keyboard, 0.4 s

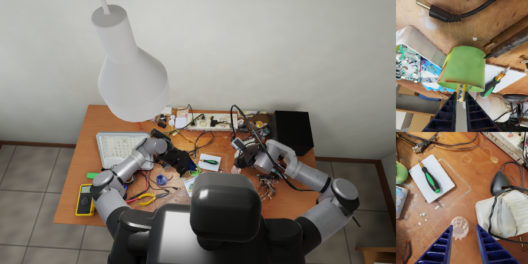R 199 1110 398, -30 89 33, 74 0 67, 35. L -12 1183 368, 63 76 -16, 7 15 99, 14. Camera 1246, 0 90 44, 100 0 0

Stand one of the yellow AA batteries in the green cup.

L> f11 w1 x4
